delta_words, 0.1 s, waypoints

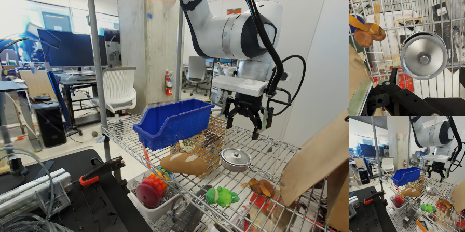R 217 232 480, -1 100 0, -61 0 79, 86. Camera 352, 1 35 94, 100 -4 0

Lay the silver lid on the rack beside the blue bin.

R right 1 down 16 away 5 tipaway 0 close 37
